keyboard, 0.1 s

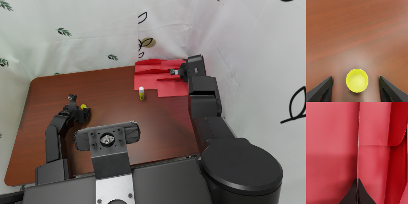R 166 783 669, -26 91 33, -9 -37 93, 1. L -365 803 475, 16 62 77, 98 -1 -21, 65. Camera 818, 0 84 54, 100 0 0

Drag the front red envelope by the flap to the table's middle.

R> x1 L> z2
